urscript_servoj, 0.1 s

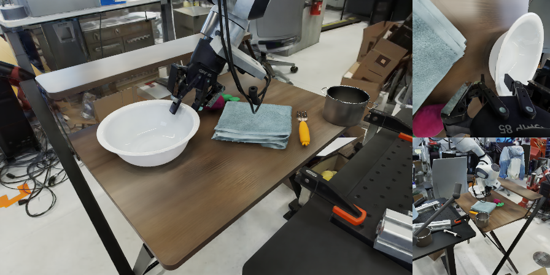R joints 21 50 -18 -97 74 132 -39, 658 154 56, 10 56 -82, 14 81 57, 48. Camera 206 452 368, 63 -51 -58, -65 -76 -3
servoj([0.3638, 0.8808, -0.3181, -1.6902, 1.2856, 2.2980, -0.6830])
rq_move(113)

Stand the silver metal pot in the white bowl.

servoj([0.3765, 0.7652, -0.3783, -1.7864, 1.1890, 2.2749, -0.6627])
rq_move(116)
